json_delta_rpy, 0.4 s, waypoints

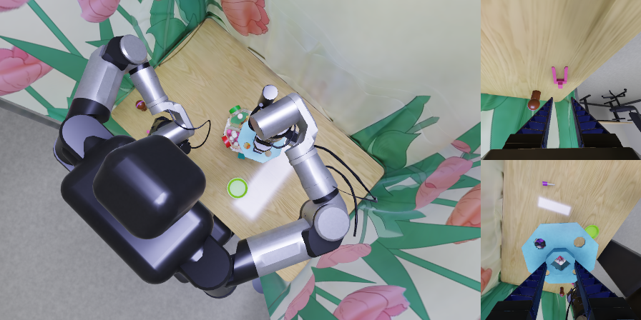R 348 -73 263, 0 1 -100, -93 -38 0, 54. L 113 271 65, -18 46 -87, -93 -37 0, 39. Camera 157 -153 1235, 9 8 -99, 68 -73 0

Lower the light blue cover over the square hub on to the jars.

{"right": {"position": {"x": 11.5, "y": 60.0, "z": -15.7}, "rotation": {"roll": -0.2, "pitch": 0.3, "yaw": 4.0}, "grip": 0.13}, "left": {"position": {"x": 1.0, "y": 0.1, "z": 0.1}, "rotation": {"roll": 0.0, "pitch": -0.1, "yaw": -0.1}}}
